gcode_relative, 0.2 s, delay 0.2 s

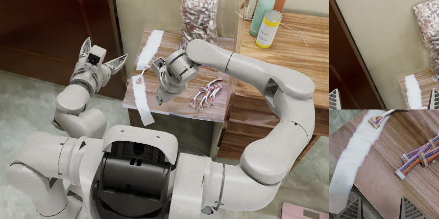R 464 37 78, 26 18 -95, 73 -68 7, 52. L 467 232 313, 93 1 -37, -11 -95 -30, 119. Camera -240 -88 1174, 51 9 -85, 18 -98 0

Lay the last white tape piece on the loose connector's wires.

T1 G91 G1 X-21.8 Y15.1 Z-4.5 A1.8 B-0.2 C-3.7 S59.0
